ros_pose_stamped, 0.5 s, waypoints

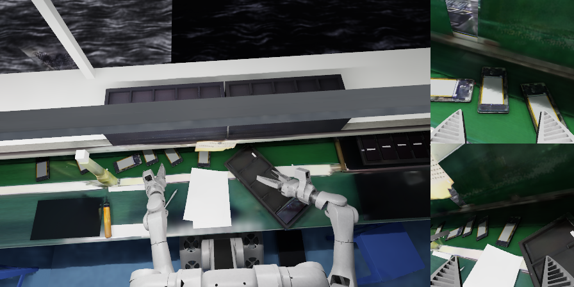R 431 -220 284, 56 66 -50, 38 -74 -55, 99. L 540 345 135, 75 21 -62, 33 -94 9, 90. Camera 52 24 1540, 40 -1 -91, -5 -100 -1
right_pose: {position: {x: 0.4315, y: -0.2198, z: 0.2845}, orientation: {x: -0.864, y: -0.076, z: -0.353, w: 0.351}}
right_gripper: {position: 0.0987}
left_pose: {position: {x: 0.5404, y: 0.3449, z: 0.1354}, orientation: {x: -0.884, y: -0.171, z: -0.433, w: 0.035}}
left_gripper: {position: 0.0899}

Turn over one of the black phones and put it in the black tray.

right_pose: {position: {x: 0.4316, y: -0.2180, z: 0.2856}, orientation: {x: -0.863, y: -0.077, z: -0.353, w: 0.353}}
right_gripper: {position: 0.0999}
left_pose: {position: {x: 0.6115, y: 0.3754, z: 0.0503}, orientation: {x: -0.897, y: -0.180, z: -0.395, w: 0.078}}
left_gripper: {position: 0.0911}
